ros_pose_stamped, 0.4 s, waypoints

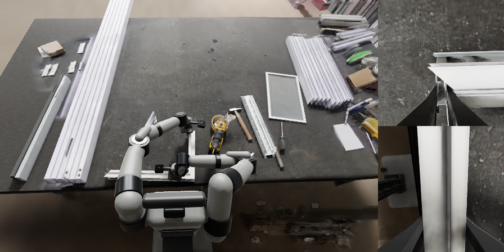R 240 35 55, 2 26 -97, 100 -6 1, 37. L 510 -68 67, 0 -17 -99, -100 9 -2, 10. Camera -131 -32 1194, 52 -3 -85, -4 -100 1
right_pose: {position: {x: 0.2399, y: 0.0348, z: 0.0548}, orientation: {x: -0.721, y: -0.681, z: -0.098, w: 0.086}}
right_gripper: {position: 0.0367}
left_pose: {position: {x: 0.5096, y: -0.0684, z: 0.0665}, orientation: {x: 0.673, y: -0.735, z: 0.065, w: 0.057}}
left_gripper: {position: 0.0103}

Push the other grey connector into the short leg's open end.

right_pose: {position: {x: 0.2386, y: 0.0348, z: 0.0540}, orientation: {x: -0.722, y: -0.680, z: -0.089, w: 0.088}}
right_gripper: {position: 0.0000}
left_pose: {position: {x: 0.5135, y: -0.0362, z: 0.0864}, orientation: {x: 0.672, y: -0.736, z: 0.066, w: 0.058}}
left_gripper: {position: 0.0243}
